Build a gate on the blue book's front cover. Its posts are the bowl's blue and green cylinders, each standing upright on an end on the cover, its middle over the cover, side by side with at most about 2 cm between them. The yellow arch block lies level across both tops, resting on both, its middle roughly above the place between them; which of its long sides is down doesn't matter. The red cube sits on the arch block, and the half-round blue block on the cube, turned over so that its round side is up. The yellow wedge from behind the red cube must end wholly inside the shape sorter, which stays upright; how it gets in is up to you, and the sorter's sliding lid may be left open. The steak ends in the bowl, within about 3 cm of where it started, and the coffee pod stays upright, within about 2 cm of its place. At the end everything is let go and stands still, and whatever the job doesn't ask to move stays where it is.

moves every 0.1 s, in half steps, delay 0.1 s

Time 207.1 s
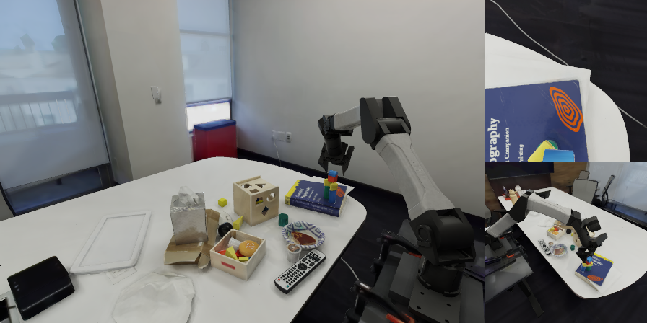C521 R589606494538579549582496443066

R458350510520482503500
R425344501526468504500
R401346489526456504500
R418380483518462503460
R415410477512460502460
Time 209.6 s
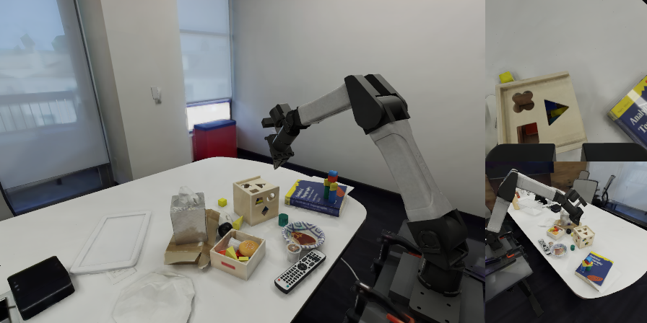C521 R522592473475572564593500536000

R433532478502466500500
R451546487498474498500
R466552495498480498500
R469538501500482500500
R472510500504484503500
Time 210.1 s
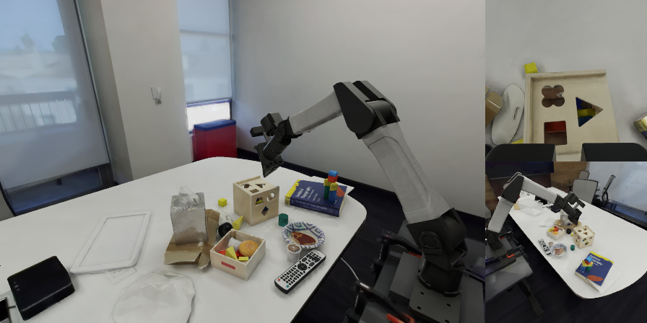C521 R513600471467573560587499549000

R474502500504486503500
R473498504504488503500
R475506502502490502500
R475506504504490503500
R473500506504490503500
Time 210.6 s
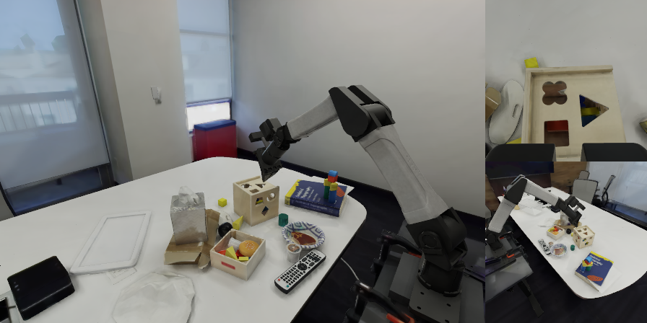C521 R512605471467574559587499550000

R472496508505490505500
R472492508505490505500
R475488506505490505500
R475484504505490505500
R475480504505490505500
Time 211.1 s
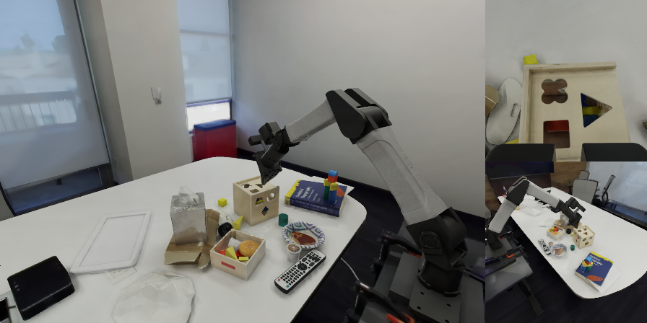C521 R511607471467574559587499550000

R475480504505490505500
R475480504505490505500
R479484503504492503500
R486490500502494502500
R494496499
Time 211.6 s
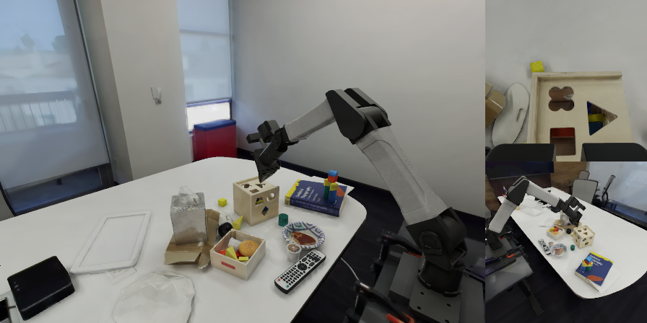C521 R509605472463572559585500553000

hold
hold
R504502501
R504502501
R504502501
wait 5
R494514511
R488526524
R485536532
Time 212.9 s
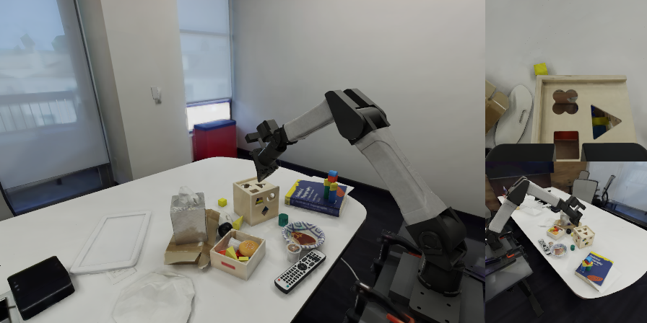C521 R507606473462572559584500554000

R489540533
R492534527
R493528519
R496526512
R498526510
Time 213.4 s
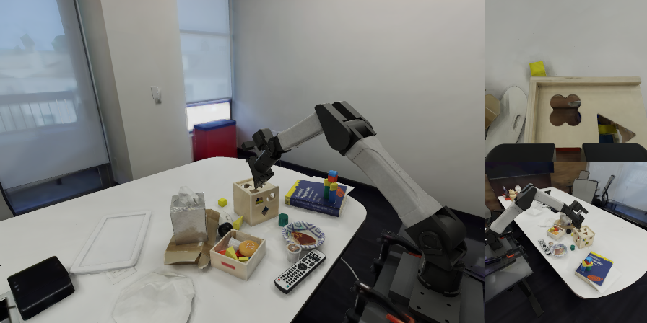C521 R505615477463573557584500554000

R500528510
R503532509502502500500
R516526515
R529520521
R544510529
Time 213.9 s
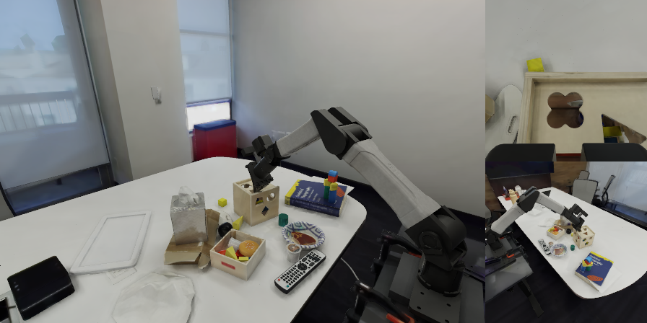C521 R504620478463573558584500554000

R555500539
R558492541
R558484543506500501500
R543458539510500502500
R527432532512500502500
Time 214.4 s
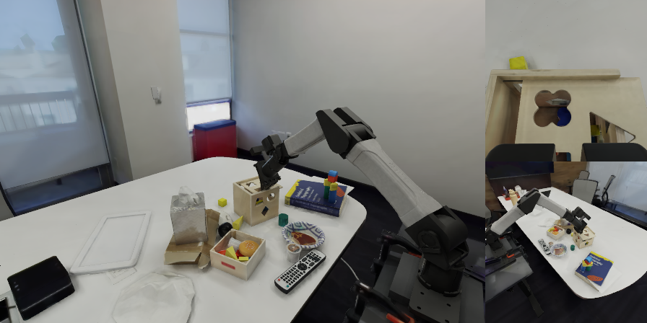C521 R513621483461573557584502554000

R513432518508500501500
R505430507506502499500
R484428502506502501500
R462428496506502501500
R436428496510504503500
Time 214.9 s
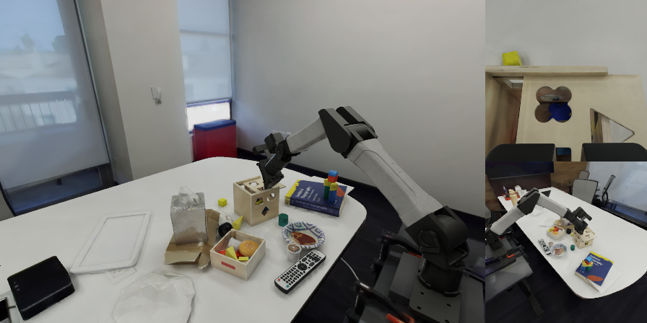C521 R515620483463575554584501555000

R410434494511504506500
R426450495509504505500
R446488496506506503500
R466528495500508500500
R486558500496510497500
